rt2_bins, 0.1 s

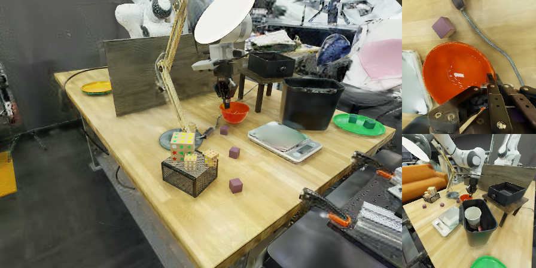R 652 -25 60, -26 4 -97, 96 -13 -26, 3. Camera 35 587 423, 68 -54 -49, -61 -79 1

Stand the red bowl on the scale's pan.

0 128 128 128 128 128 128 254
